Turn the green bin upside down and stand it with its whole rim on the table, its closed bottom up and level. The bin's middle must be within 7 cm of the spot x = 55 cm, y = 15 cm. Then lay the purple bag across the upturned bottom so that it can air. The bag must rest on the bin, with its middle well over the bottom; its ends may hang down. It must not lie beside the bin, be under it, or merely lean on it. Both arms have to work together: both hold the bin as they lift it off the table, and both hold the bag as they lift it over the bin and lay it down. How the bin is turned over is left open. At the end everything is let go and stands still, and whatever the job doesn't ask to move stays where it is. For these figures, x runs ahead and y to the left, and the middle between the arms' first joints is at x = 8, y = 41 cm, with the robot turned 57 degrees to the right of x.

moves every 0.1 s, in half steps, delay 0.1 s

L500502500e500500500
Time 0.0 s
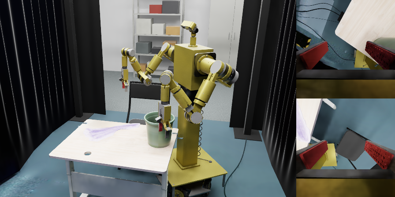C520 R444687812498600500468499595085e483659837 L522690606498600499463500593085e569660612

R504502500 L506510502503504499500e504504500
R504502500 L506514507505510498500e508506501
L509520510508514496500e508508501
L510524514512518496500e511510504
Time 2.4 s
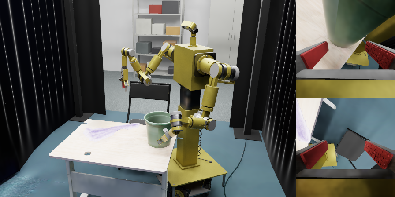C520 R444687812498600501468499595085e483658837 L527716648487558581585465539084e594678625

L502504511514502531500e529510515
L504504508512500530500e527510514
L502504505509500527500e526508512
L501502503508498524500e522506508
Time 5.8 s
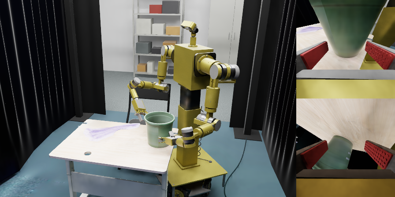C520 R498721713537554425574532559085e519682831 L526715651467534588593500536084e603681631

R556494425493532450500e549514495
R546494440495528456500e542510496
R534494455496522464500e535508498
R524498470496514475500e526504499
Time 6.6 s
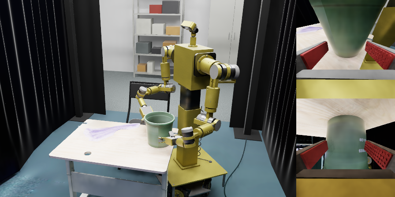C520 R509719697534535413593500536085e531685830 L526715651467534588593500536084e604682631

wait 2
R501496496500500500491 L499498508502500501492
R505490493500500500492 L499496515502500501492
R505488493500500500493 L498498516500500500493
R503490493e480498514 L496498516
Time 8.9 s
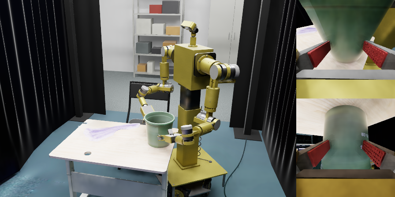C520 R511716694534535413593500536076e525684831 L525714657466534588593499536075e603682636

R478464479483498494500 L477464481516498508500
R465454468478500490500 L466454472521498508500
R459448461476500489500e454482470 L459448466524498509500
R454444457476500491500e446476463 L455446462524498511500
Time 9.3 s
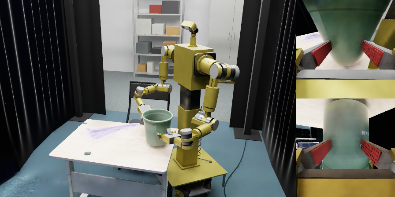C520 R505706688537519409593500537073e520681826 L518705651463518591593500537072e598679628

R454448457478498490500 L454446464524498509500
R457456460480498490500 L459454468521500508500
R462458464482500491500 L464462470517500506500
R480476480491502495500e475482482 L481478482509500503500
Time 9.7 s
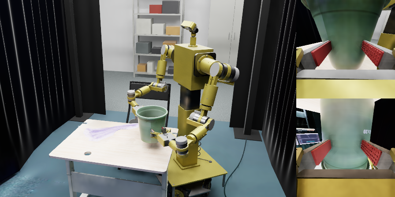C520 R496696680538502408592500538073e511676818 L510695644462501593593499538072e590674620

R494494493e486496503 L495494496
R501502503
hold
hold
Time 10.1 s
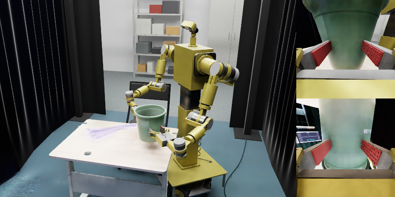C520 R495695679538501407593500538073e509675816 L509693643462500593593500538072e588672617

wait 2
R501500498 L499500502
R501500496 L499500504
hold
Re485494505
Re485496505
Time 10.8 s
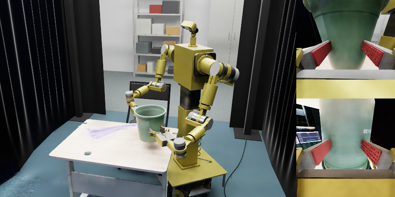C520 R495696679537501407593499537073e508675816 L509693643462500593593500538073e588672617

hold
hold
hold
R503498499506498485500 L499500502506500485500
R503500499513498471500 L500500500510500472500
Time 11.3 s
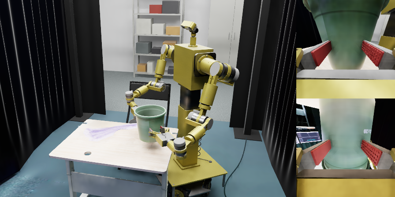C520 R495696679538501407592494538073e507674817 L509693643462500593592494538073e588672617

R500498500519500454500 L500500500519500454500
R500498500525500439500 L499500502527500440500
R501500498530500426500e475490516 L499500502532500426500
R501500498536500415500e470488517 L500500500535500413500
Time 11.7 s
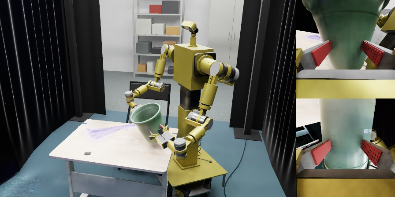C520 R495695679538501407578445531074e504673819 L509694643461500592577446532074e588672618

R501502503537500411500 L499498502537500411500
R500500500539500408500 L499498502538500410500
R500502500539498408500 L501500503538500410500
R502502501538500410500 L499498502538500410500
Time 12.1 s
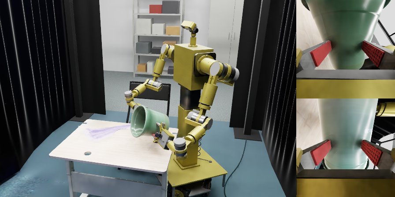C520 R494694678538500408518402507074e498670821 L509695643461500592519402508074e587673618

R502500501537500411500 L499498502538500410500
R502502501537498413500 L499498502537500411500
R500502500532500425500 L499498502532500425500
R502500501526500435500 L500498500528500436500
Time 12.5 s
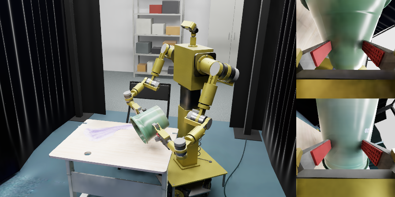C520 R493695678537501407453414480074e494668823 L510695644461500592453414480074e586673619

R501510496521504455500 L489500494516496451500
R497516490519508471500 L477502487506494466500
R501510496511504487500 L486500493502496484500
R501512496511504489500 L488502493502496484500
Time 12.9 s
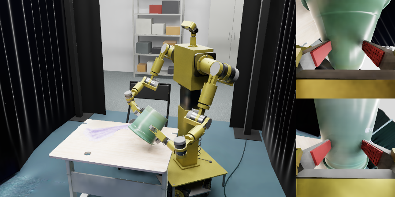C520 R492697677533504406431433473074e491666825 L508695642459504591432432473074e586672619

R498518493517506478500 L481508489503496474500
R501512496511502487500 L486504493502498484500
R500510494511502487500 L488506493502496484500
R495514492517506478500e494494500 L485516490504494472500
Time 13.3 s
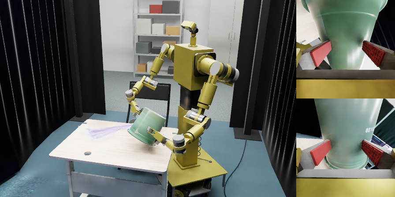C520 R490700676530510405421446470074e489665826 L505698640458510590422446469074e584671618

R500510496511504487500e502502501 L489510494503498482500
R500508494511502489500 L489510494502498484500
R495516492516504480500 L486516491501496475500
R498512495514502486500 L490512492501498481500
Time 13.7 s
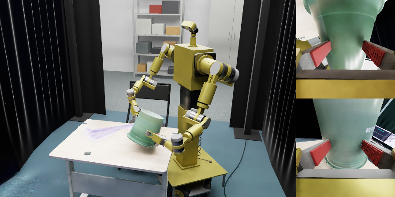C520 R489702674528515405414459468074e488663826 L503700639457515589416458467074e583670617

R498512495513500488500 L490514492501500481500
R495518492514502484500e501496485 L488520491501498475500
R495514492512502485500e507504486 L488516491501498479500
R496514492511502487500 L490516492501500479500
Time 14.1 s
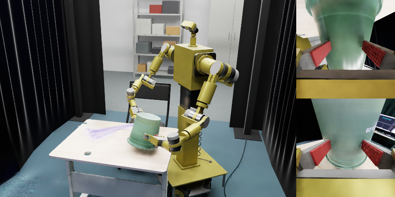C520 R487707673528523407409476466074e485660823 L500705637460522589410474465074e580667614

R495516492514502484500 L489520489500500477500
R496516492514500486500 L489518489501498479500
R495514492514500486500e505496476 L490518492501498479500
R495518492514500484500e510500472 L490522492500500477500
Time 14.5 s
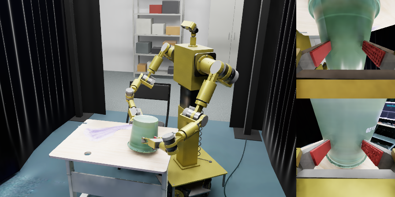C520 R485711672530530409406492466074e483657818 L498709635463528589407490465074e577663610

R493516491512502485500 L491522490500502477500
R491514495511500493500 L500518494495500485500
R488516498512498502500 L511514498489500494500
R489512500509500503504 L513514499491500497500
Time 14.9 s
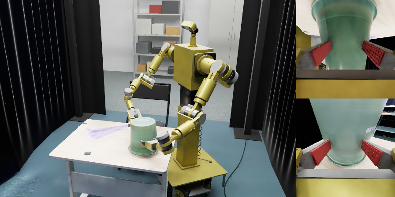C520 R484714670532536412406500466073e483655814 L498713633467536587406499465073e574660608

R492506504507500505500e506508502 L510508497493500497500
R491496514505500504510e508516518 L509496488496500499510
R492482521499500502509 L508484479500500500510
R491482524500494513507 L503484480490506505509
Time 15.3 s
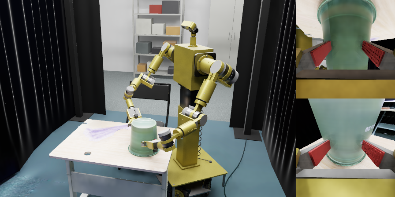C520 R484712672532538413406500465079e483655815 L500713631468539586406499465079e576662610

R490484522502490524500 L497486484478512509500
R492488516502490522500e498504516 L496490492482510508500
R493486519501488526500e504512517 L490486492479512509500
R491480518499488532500 L481478487472518513500
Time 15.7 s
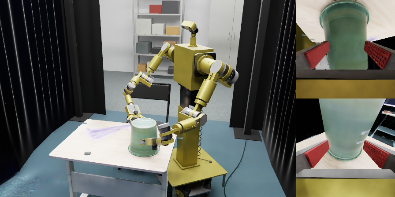C520 R481710676531545416410486459081e480653820 L499710629471548583404490472081e575661609

R488478526501486532500 L471470487471520515500
R486476531502486535500 L466468487471518515500
R481472533502486535500e497502526 L459462489469518514500
R483468534502484535500e507514522 L454458491469518514500
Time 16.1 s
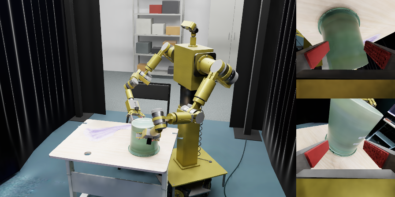C520 R479704683527555421424462448081e476650826 L492704626477565572404474492081e569656608

R480462531500486534500 L448454496471518515500
R479460535502486535500 L445452499472518513500
R476460536502486535500e497498520 L440450501471518515500
R477458534502486535500e506510517 L438448505471518515500
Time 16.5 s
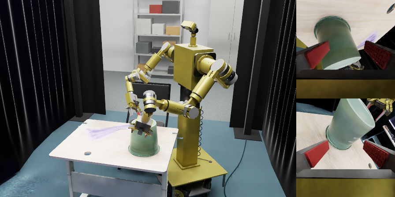C520 R474696690520562424443445440081e474648831 L480694625479578559407465513081e560648609

R479454533501488532500 L436446512471518515500
R479452535500486534500 L432444515469520514500
R476450536502486535500e500500513 L432442522470518512500
R479450535502486535500e507512505 L432438528471518515500
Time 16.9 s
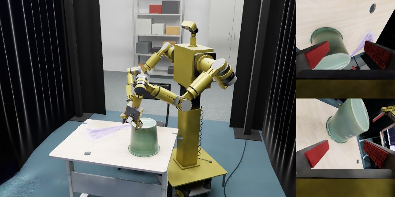C520 R470687697512567426462434435081e473647835 L468683627477586545414461532081e551638611

R478448530500486534500 L433440537471520515500
R482446532501484532500 L433440541469518514500
R477444532500486534500e495494507 L434442552471518515500
R478444530502486535500e502504501 L435442559471520515500
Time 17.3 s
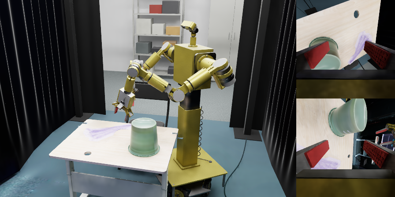C520 R465674706500570428492429431081e472645837 L451670636472592526425462554081e541626619

R489468517500492517500 L466466534483510506500
R499490502 L495490509
hold
hold
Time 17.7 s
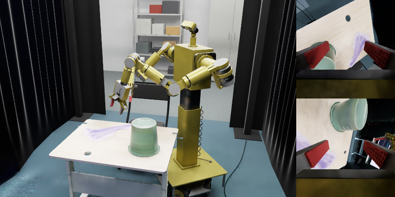C520 R464669707498569428500428431081e472645837 L446665641470593521430463561081e537620624

hold
R496506500500500504500e503504497
R484522498503500510500e510516491
R471546498507498515500e521532484
R460566500511498523500e532546478
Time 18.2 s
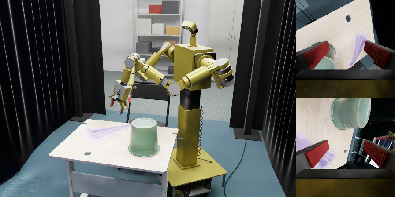C520 R460675707493571430506430429081e475649835 L446665641470593521430464561081e537620624

R456584505514498526500e544556474
R457598512519496529500e554562471
R461610519523494530500e563564468
R468614529527492531500e573566470
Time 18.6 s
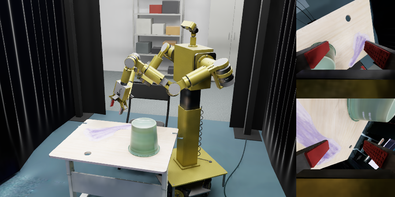C520 R449695710477576440525445420081e485661829 L446665641470593521430464561081e537620624

R478616541532492529500e578562469
R491610548535492526500e580554470
R503602550536490524500e581548473
R511590551535488520500e577540476
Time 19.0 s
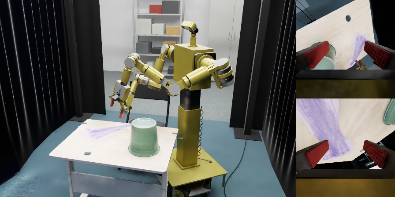C520 R445716719464583457539471412081e499672824 L446665641470593521430464561081e537620624

R515574551531490514500e570532479
R518558543526492512500e559524484
R516542532521492508500e545516489
R513524518511496504500e525508490
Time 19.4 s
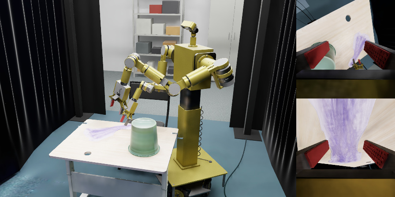C520 R448733730457586474548498413081e513679820 L446665641470593521430464561081e537620624

R504508506e510502497
hold
hold
hold
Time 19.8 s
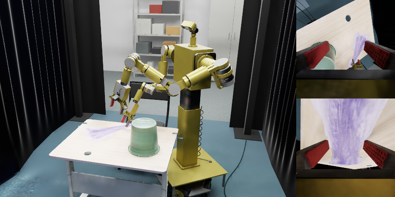C520 R448733731455586475548500412081e516680820 L446665641470593521430464561081e537620624

hold
R501504498
R500506500
R500506500
R500506500
R502506501e487496506
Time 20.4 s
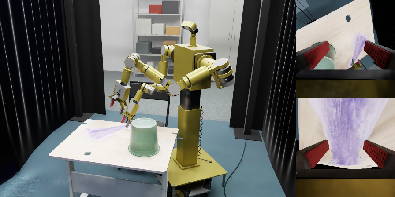C520 R448734731456586475548500412081e516680820 L446665641470593521430464561081e537620624

R500504500e485496505
R497504501
R500504500
R500504500
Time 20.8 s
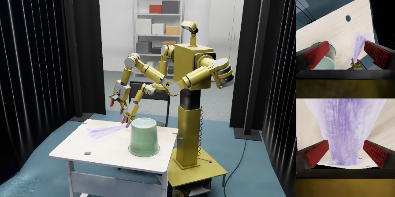C520 R449735730456586475548499412081e515679820 L446665641470593521430464561081e537620624

R500502500500500500460
R500500500500500500460
R500500500500500500460
R500500500500500500460
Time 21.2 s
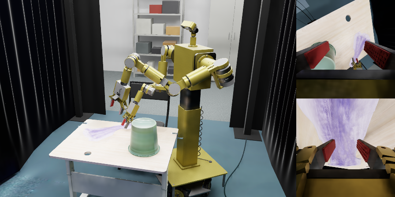C520 R449735730456586475548499412035e515679820 L446665641470593521430464561081e537620624

R500500500500500500466
R500500500501500498470
R499500502500500500470
R500500500500500500470
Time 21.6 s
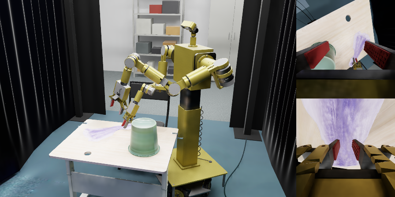C520 R448735730456586475548499412031e515679820 L446665641470593521430464561081e537620624

R500496500
R498486499
R500492500
hold
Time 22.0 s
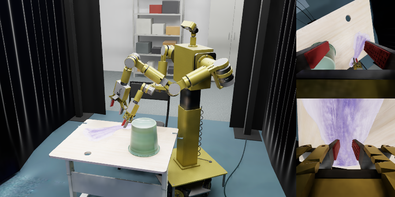C520 R448735731456586476548500412031e514679820 L446665641470593521430464561081e537620624

hold
hold
R553508443501488498490e514498467
R652510339502468501490e543488407
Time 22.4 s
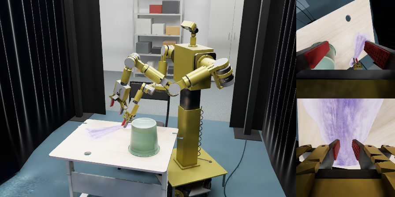C520 R452735727457587475551500414031e516678816 L446665641470593521430464561081e537620624

R669496322499466502490e549480399
R689508308500464500490e557482389
R588494413497484497473e517488453
R507500494502498501481
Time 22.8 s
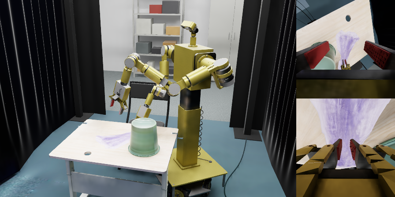C520 R473734703461586467563499423016e522677805 L446665641470593521430464561081e537620624

R500502500500500500488
hold
hold
hold
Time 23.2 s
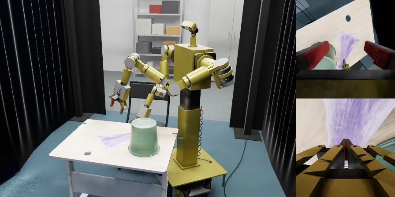C520 R473734703461586467564500423000e522676804 L446665641470593521430464561081e537620624

hold
hold
hold
hold
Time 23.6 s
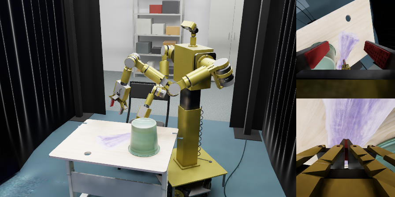C520 R473734703461586467564500423000e522676804 L446665641470593521430464561081e537620624

hold
R502500501500502500540
R502500501500500500540
R502502501500500500540
R501502503500500500540
R500500500500500500540
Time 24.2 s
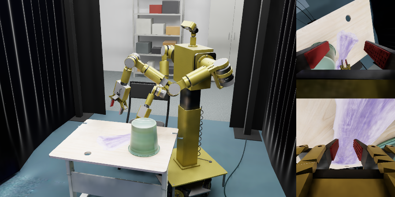C520 R474734703460586467563500422043e522676804 L446665641470593521430464561081e537620624

R500500500501500498535
R500500500500500500520
R500500500500500500507
hold
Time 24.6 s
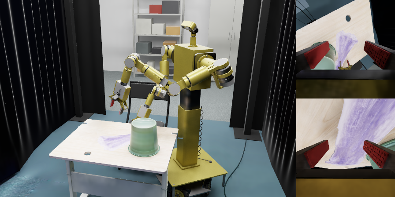C520 R474734703461586468563500423081e522677804 L446665641470593521430464561081e537620624

hold
hold
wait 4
R508502496499504502500
R515504493499506502500
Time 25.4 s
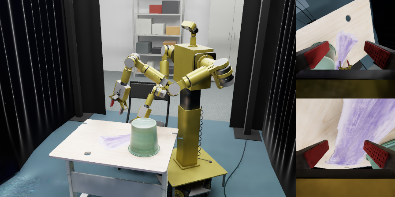C520 R474735704460586468562500422081e522677804 L446665641470593521430464561081e537620624

R518504492498506499500
R515502493498506499500
R514502492498504499500
R513502494498504499500e527502491
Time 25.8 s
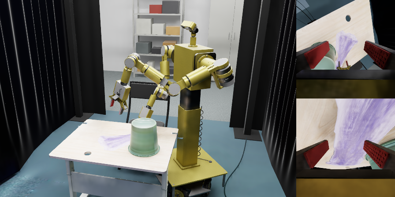C520 R477735702459586469559499419081e525677803 L446665641470593521430464561081e537620624

R510502495499504502500e527502491
R513502494498504499500
R510502495
R510502497500502500500
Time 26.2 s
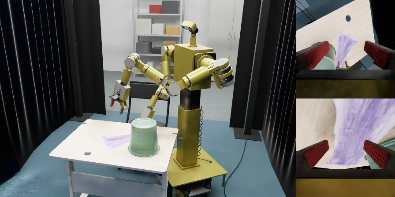C520 R479736701458585469557498418081e529677801 L446665641470593521430464561081e537620624

R508500496500504500500
R505500498
R505502498500502500500
R505504498497504501500
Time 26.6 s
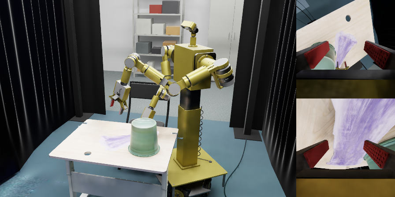C520 R481736700457585470555498417081e530677801 L446665641470593521430464561081e537620624

R505504498
R504504500
R503504499500502500500
R503504499500504500500
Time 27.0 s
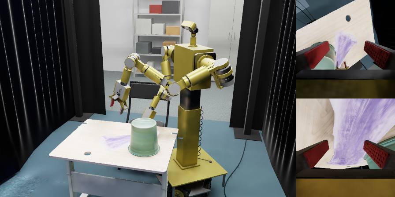C520 R481736700456584469553497415082e531677800 L446665641470593521430464561081e537620624

R504504500
R505502498498502499500
R505502498
R503504499500502500500
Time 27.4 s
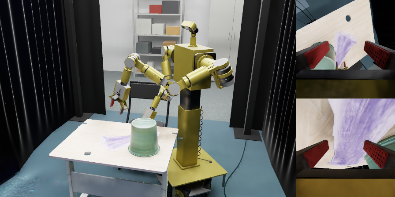C520 R482736699456584469552496414082e532677799 L446665641470593521430464561081e537620624

R500502500500502500460
R500500500500500500460
R503504503500500500460
R506510507503500499460
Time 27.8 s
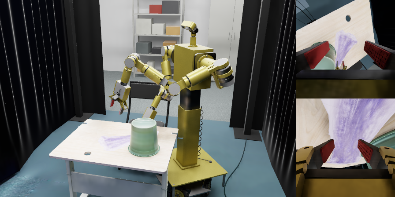C520 R482733696454583468551495414040e531676799 L446665641470593521430464561081e537620624

R512516513505498498460
R516520514506498496476
R505506504501500498479
R510516512504500495479
